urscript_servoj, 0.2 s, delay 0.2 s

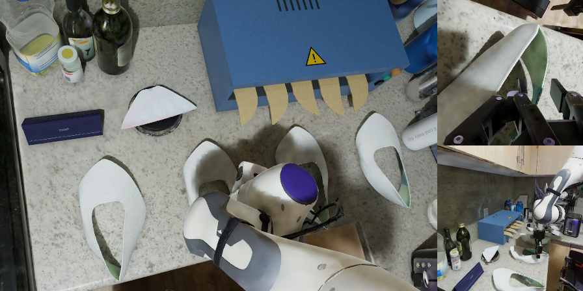R joints -10 7 8 -155 22 154 -52, 368 11 61, -10 19 -98, -46 86 22, 33. Camera 301 203 953, 27 -23 -94, -6 -97 22
servoj([-0.1753, 0.1170, 0.1440, -2.7123, 0.3893, 2.6899, -0.9047])
rq_move(160)

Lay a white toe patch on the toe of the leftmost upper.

servoj([-0.1872, 0.0072, 0.1338, -2.6997, 0.3270, 2.5675, -0.8356])
rq_move(161)
